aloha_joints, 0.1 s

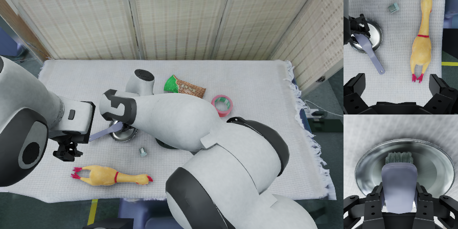R joints 29 42 10 -100 34 140 25, 484 218 30, -23 41 -88, -87 -50 0, 37. L joints 1 -41 -1 -153 0 114 45, 339 249 309, 3 1 -100, -100 0 -3, 85. Camera 194 -10 832, 40 0 -92, 3 -100 1
[0.009, -0.710, -0.018, -2.664, 0.003, 1.981, 0.780, 1.00, 0.504, 0.729, 0.170, -1.745, 0.589, 2.435, 0.439, 0.44]

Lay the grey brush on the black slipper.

[0.009, -0.710, -0.018, -2.664, 0.003, 1.981, 0.780, 1.00, 0.506, 0.669, 0.161, -1.749, 0.569, 2.374, 0.454, 0.00]
